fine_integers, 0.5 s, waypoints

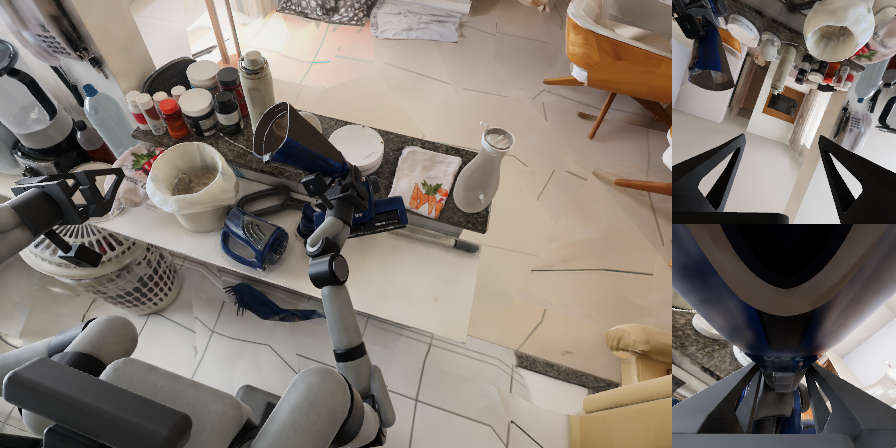R 575 -61 299, 98 18 3, 13 -78 61, 48. L 275 259 511, 93 0 -37, -14 93 -34, 89. Camera 29 -226 999, 50 17 -85, 33 -94 0
57530,-6149,29877,18094,8067,19823,4804,27461,25918,51101,-3639,19253,-2461,8923

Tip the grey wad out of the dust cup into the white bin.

55605,-11220,27877,19944,6428,21532,329,27461,25918,51101,-3639,19253,-2461,8923
